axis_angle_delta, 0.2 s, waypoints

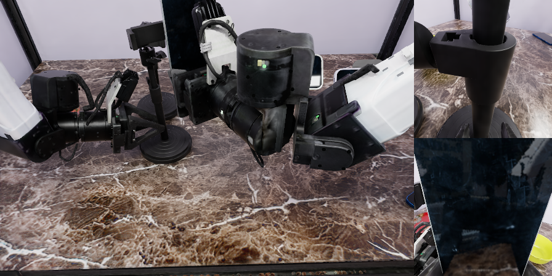R 250 44 219, 89 46 -5, 46 -88 4, 71. L 308 131 65, 29 -93 -23, -94 -32 8, 32. Camera -157 32 435, 75 -1 -66, -2 -100 -1

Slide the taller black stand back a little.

right position: 0.0 -0.1 0.4; rotation: 0.72 -0.27 -0.64 0.7; gripper: 5.5
left position: 0.1 -0.8 3.5; rotation: -0.63 -0.65 -0.41 7.7; gripper: 3.3
